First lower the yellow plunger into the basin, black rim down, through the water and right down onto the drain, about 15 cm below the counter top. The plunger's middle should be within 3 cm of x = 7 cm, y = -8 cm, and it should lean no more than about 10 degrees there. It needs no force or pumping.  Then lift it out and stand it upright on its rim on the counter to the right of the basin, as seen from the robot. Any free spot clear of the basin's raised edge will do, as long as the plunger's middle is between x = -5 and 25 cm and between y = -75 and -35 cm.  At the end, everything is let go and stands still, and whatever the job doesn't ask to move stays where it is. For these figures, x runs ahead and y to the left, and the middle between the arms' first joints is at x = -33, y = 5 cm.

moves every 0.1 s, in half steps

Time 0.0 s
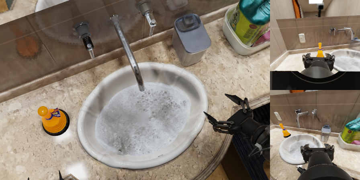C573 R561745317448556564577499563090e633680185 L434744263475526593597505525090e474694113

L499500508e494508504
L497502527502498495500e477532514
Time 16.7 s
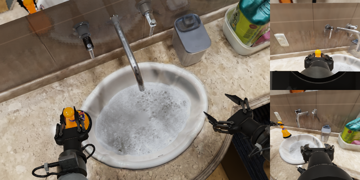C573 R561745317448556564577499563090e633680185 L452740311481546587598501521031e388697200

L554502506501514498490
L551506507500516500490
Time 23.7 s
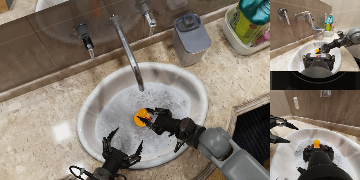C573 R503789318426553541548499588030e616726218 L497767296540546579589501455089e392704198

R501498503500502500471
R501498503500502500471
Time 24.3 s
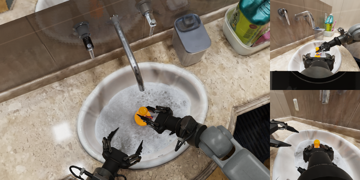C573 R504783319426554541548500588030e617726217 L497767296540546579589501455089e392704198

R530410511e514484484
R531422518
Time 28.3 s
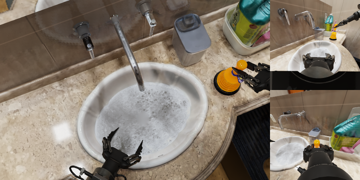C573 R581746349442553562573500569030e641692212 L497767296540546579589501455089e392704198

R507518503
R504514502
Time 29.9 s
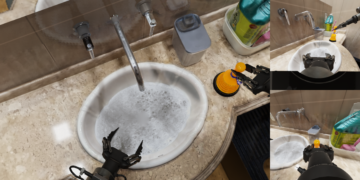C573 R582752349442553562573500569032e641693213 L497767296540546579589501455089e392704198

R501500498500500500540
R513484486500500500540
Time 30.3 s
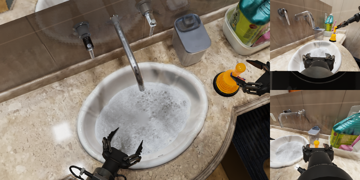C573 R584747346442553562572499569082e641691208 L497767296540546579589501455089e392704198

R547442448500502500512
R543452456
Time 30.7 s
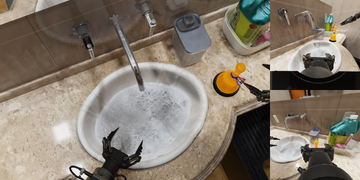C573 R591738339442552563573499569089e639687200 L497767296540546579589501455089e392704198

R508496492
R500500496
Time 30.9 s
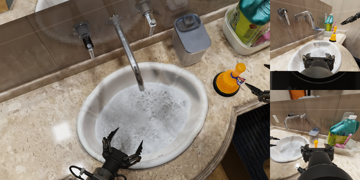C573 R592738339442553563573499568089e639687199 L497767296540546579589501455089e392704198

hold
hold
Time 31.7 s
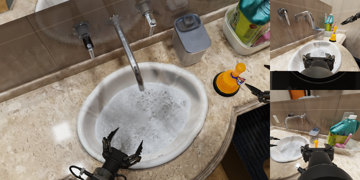C573 R592738338442553562573499568089e639687199 L497767296540546579589501455089e392704198

hold
hold
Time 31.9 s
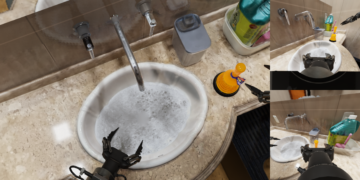C573 R592738338442553562573499568089e639687199 L497767296540546579589501455089e392704198

hold
hold
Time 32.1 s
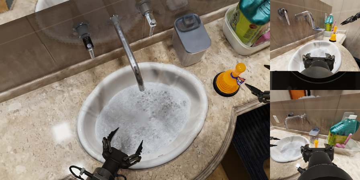C573 R592738338442553562573499568089e639687199 L497767296540546579589501455089e392704198

done
